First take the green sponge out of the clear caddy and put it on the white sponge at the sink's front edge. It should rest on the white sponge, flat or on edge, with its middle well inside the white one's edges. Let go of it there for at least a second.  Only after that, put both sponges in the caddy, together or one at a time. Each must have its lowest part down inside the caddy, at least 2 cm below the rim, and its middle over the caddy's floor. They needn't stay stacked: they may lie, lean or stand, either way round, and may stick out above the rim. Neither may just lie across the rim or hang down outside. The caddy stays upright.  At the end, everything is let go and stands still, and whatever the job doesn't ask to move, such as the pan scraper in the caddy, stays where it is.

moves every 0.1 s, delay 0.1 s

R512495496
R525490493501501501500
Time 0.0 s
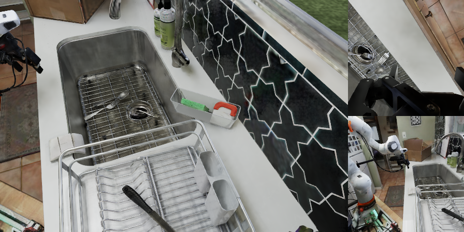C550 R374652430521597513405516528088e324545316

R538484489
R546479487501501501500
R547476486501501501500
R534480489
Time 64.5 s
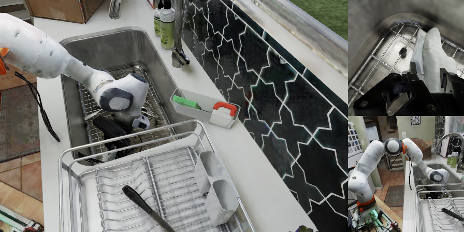C550 R440719379465584458423499563035e381583368

R497504495499500499465
R497504495499500499468
R496504496499499500474
R496504496499499500474
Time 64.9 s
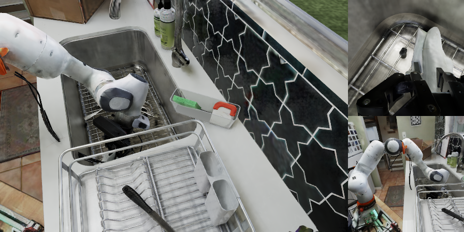C550 R440719379465584458423499563027e381583368

R496504496499499500474
R496504496
R496504496
R496504496
R496504496
R496504496
R496504496
R496504496
R496504496
R496504496
R496504496
R496504496
R496504496
R497495496
R498487497
R498478498
R499470499
R501472499
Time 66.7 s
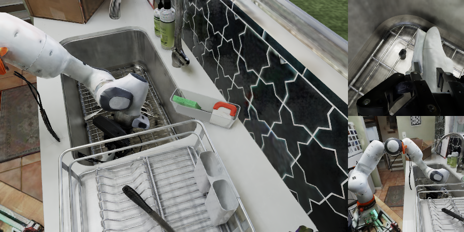C550 R440718378464584458423499563026e381583368

R502476499
R502483498
R501487496
R501490496
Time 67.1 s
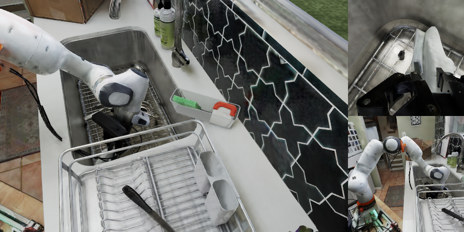C550 R440714379464584459423499564026e380581367

R500491496
R499492497
R498495497
R498497498
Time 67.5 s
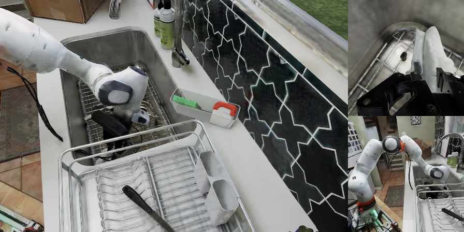C550 R440712379465584457422500563026e380580367

hold
hold
R501502500
R502502501
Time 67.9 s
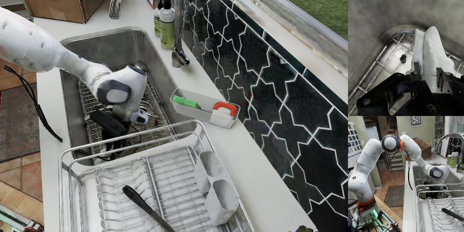C550 R440711378465583457422500563026e379579366

R502502501
R502502501
R502502501
R502502501
R502502501
R502502501
R502502501
R502502501
R502502501
R501502501
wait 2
R503489504502500498490
R505476507505499497490
R507455513509499495490
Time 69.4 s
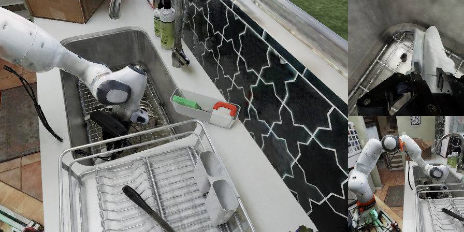C550 R441711379466584458422500562026e378578366

R508436516512498493490
R507422518515497492490
R503417517516496492490
R501417515517495493490
